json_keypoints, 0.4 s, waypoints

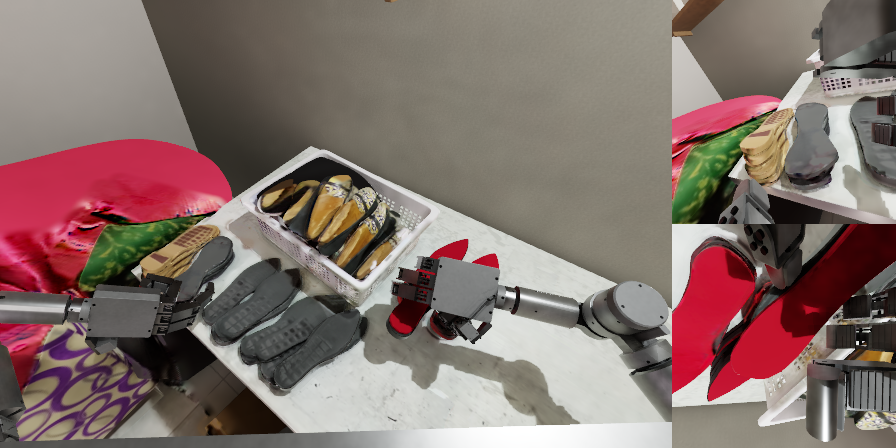R 414 -197 137, 43 5 -90, -63 -70 -34, 46, tips -58 -64 138, -79 -133 144, -41 -125 130, -6 -90 64. L 450 389 118, 81 33 -48, 33 -94 -9, 129, tips -61 47 147, -95 192 126, -73 218 119, -11 105 32. Base. Camera 58 -2 733, 69 -1 -72, -2 -100 -1
{"right": {"points": [361.5, -203.4, 245.4, 434.3, -173.7, 148.9, 392.8, -220.0, 126.0], "thumb": [-58.0, -64.3, 137.9], "index": [-78.7, -132.6, 143.6], "middle": [-41.3, -124.7, 129.5], "ring": [-5.7, -90.1, 63.8]}, "left": {"points": [352.1, 348.9, 175.8, 474.3, 318.7, 111.7, 425.2, 458.6, 125.2], "thumb": [-61.4, 47.1, 146.6], "index": [-94.7, 191.8, 126.1], "middle": [-73.3, 218.2, 119.4], "ring": [-11.1, 104.8, 32.3]}, "base": [0.0, 0.0, 0.000]}

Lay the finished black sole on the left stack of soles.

{"right": {"points": [447.0, -251.8, 248.9, 522.0, -233.4, 151.6, 475.3, -272.1, 129.6], "thumb": [-57.7, -63.9, 138.1], "index": [-78.2, -131.8, 143.3], "middle": [-41.5, -125.1, 129.8]}, "left": {"points": [352.1, 348.9, 175.7, 474.2, 318.6, 111.5, 425.1, 458.6, 125.0], "thumb": [-61.6, 47.1, 146.6], "middle": [-73.6, 218.7, 119.1], "ring": [-11.1, 104.8, 32.4]}}
